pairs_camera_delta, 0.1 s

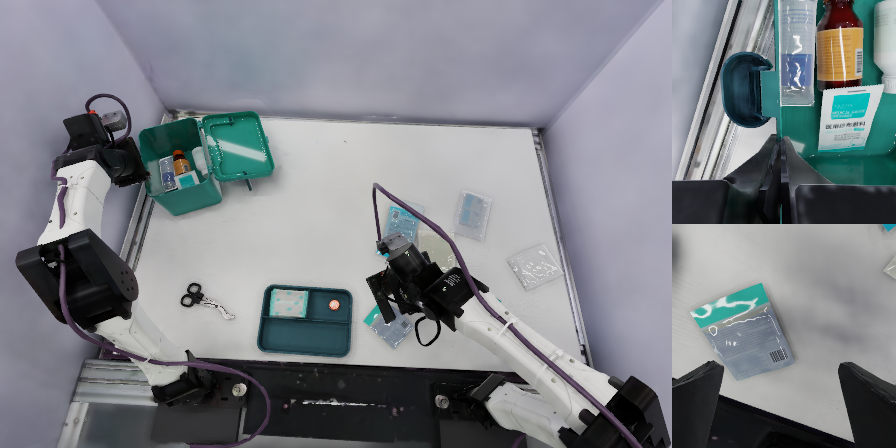R 149 167 768, -15 9 98, 90 -39 18, 81. L -479 -122 861, -15 -21 97, 95 -32 8, 2. Camera 866, 0 -39 -92

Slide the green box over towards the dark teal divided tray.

R: position x=+67 y=-3 z=+7 rotation rx=+2.9 ry=+10.5 rz=+22.8 grip=+1 | L: position x=+1 y=+6 z=+3 rotation rx=-0.9 ry=+0.3 rz=+0.2 grip=-2
